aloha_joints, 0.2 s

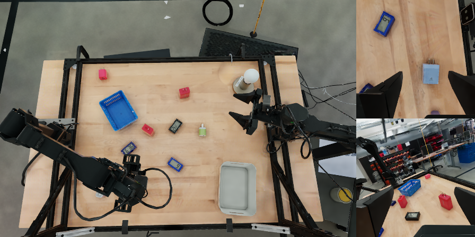R joints -11 3 2 2 7 20, 74 -229 212, 34 94 1, 89 -32 -32, 80. L joints -29 100 81 -52 -3 -23, -196 123 153, -12 -29 -95, -99 13 8, 60. Camera -185 -17 996, 26 -1 -97, -2 -100 1
[-0.514, 1.745, 1.410, -0.912, -0.051, -0.400, 0.75, -0.194, 0.053, 0.030, 0.038, 0.131, 0.345, 1.00]

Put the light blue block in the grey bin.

[-0.567, 1.899, 1.459, -0.970, -0.029, -0.424, 0.75, -0.194, 0.053, 0.030, 0.038, 0.131, 0.345, 1.00]
